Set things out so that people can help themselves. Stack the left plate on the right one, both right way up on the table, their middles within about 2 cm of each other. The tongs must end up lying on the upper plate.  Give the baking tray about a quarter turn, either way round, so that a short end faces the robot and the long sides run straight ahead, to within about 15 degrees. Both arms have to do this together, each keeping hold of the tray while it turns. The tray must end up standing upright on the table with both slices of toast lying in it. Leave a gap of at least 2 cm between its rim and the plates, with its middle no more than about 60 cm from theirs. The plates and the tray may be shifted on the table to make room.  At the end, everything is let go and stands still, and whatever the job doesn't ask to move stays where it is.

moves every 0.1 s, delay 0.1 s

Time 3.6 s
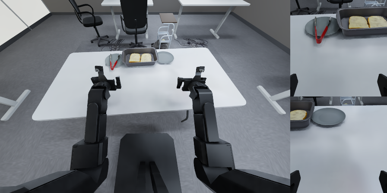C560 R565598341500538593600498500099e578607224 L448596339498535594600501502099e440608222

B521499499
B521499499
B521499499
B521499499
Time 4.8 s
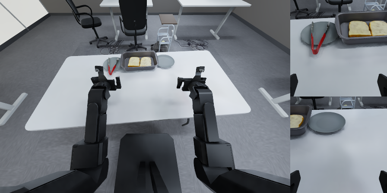C561 R564599336502538593600498499099e575609220 L446597336499535594600501501099e437609219

B521499499
B521499499
B521499499
B521499499
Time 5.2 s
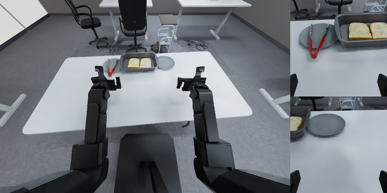C561 R565600341500538593600498501099e578609225 L447597339497535594600501503099e440609222

B521499499
B521499499
B521499499
B521499499
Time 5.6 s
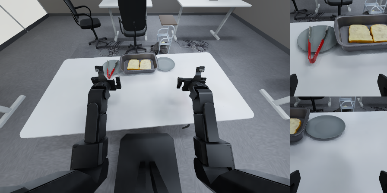C560 R563597342501538593600498500099e575606226 L445594342498535594600501502099e437606224

B520499499
B520499499
B520499499
B521499499
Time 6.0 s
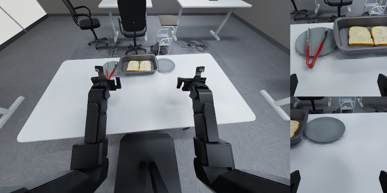C561 R567598340502538593600498499099e578607223 L449595340499535594600501500099e439607223

B521499499
B521499499
B521499500
B521499500
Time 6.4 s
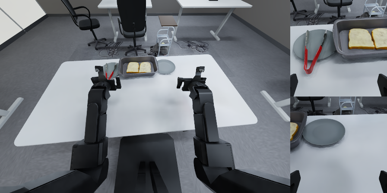C561 R559600338501538593600498500099e571610221 L442598338499535594600501501099e432610221

B521499499
B521499499
B521499499
B521499499
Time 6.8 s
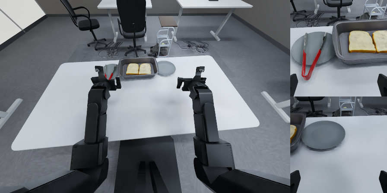C561 R564598340501538593600498500099e576607223 L446596339498535594600501501099e437608222

B521499499
B521499499
B521499499
B520499499
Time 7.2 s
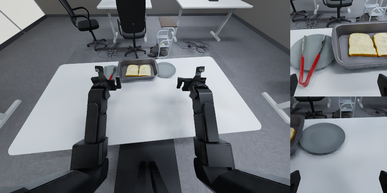C561 R567599338502538593600498499099e578608221 L450597338499535594600501500099e440609221

B520499499
B520499499
B521499499
B521499499
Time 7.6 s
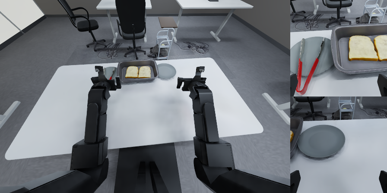C561 R564597339501538593600498500099e576606223 L447595339499535594600501501099e437607222

B521499499
B521499499
B521499499
B521499499
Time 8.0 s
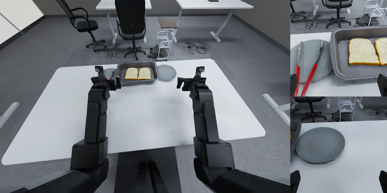C561 R565598342501538593600498500099e578607225 L448595341498535594600501502099e439608224

B521499499
B521499499
B521499499
B521499499
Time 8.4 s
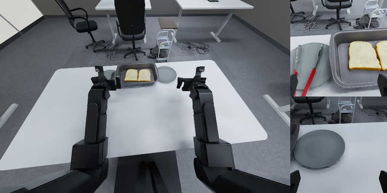C563 R564599335502538593600498499099e575608218 L446596336500535594600501500099e436608219

B521499499
B521499499
B521499500
B520499499
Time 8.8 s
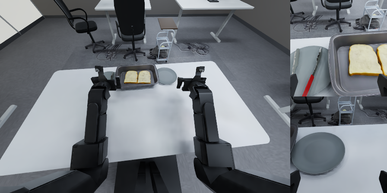C561 R565598342501538593600498500099e577607225 L448596341498535594600501501099e439608224

B520499499
B520499499
B521499499
B521499499
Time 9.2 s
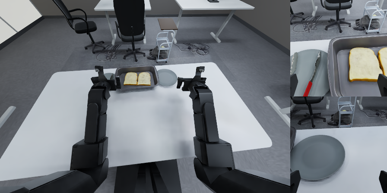C561 R565596341502538593600498499099e577605224 L448593341499535594600501501099e438605224

B521499499
B521499499
B521499499
B521499499
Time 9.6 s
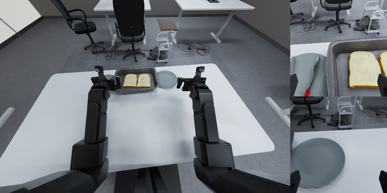C560 R562599343501538593600498500099e574608226 L444596342499535594600501501099e435609225

B521499499
B521499499
B521499499
B516499500
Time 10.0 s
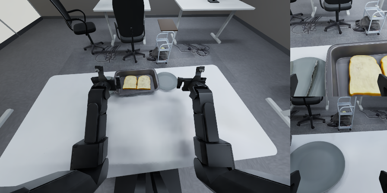C561 R565600340502538593600498499099e575609223 L447598341500535594600501500099e437610223

B511499500
B506499500
hold
hold
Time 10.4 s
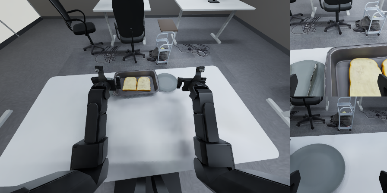C561 R565598339501538593600498500099e577607223 L448596338498535594600501501099e438607221

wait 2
R498501501498500500500 L495500499501503503500
R497503503497501500500 L489501498502506506500
R494505505495501501489 L478503496503511511492
R489506508493501502489 L469506495504513514492
